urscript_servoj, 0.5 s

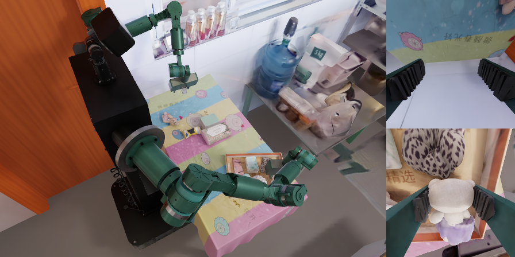R joints -43 62 48 -40 53 71 -48, 561 -356 38, 5 8 -100, 90 -44 1, 50. L joints -13 81 49 -109 -94 69 -11, 349 321 162, 8 48 -88, -99 12 -2, 79. Camera -75 -649 1230, 27 52 -81, 89 -46 0
servoj([-0.7483, 1.0886, 0.8396, -0.7003, 0.9303, 1.2463, -0.8427]) # right
rq_move(95) # right
servoj([-0.2329, 1.4217, 0.8620, -1.9032, -1.6348, 1.2052, -0.1859]) # left
rq_move(2) # left

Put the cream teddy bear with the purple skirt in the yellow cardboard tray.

servoj([-0.7491, 1.0950, 0.8419, -0.6871, 0.9278, 1.2403, -0.8488]) # right
rq_move(206) # right
rq_move(0) # left
